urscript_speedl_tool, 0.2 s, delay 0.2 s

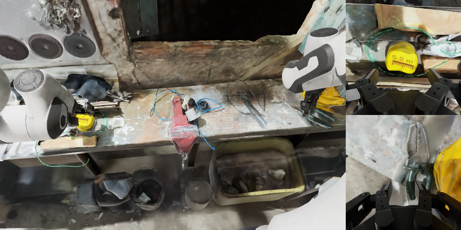R 546 718 505, 31 94 -17, 69 -11 71, 42. L -363 712 462, -5 95 31, -99 0 -16, 85. Camera 799, 0 84 55, 100 0 0

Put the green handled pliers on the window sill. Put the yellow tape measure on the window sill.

speedl(in_tool([0.002, 0.000, -0.001, 0.00, 0.00, 0.00]), a=5) # right
rq_move(128) # right
speedl(in_tool([0.000, 0.000, 0.000, 0.00, 0.00, 0.00]), a=5) # left
rq_move(0) # left
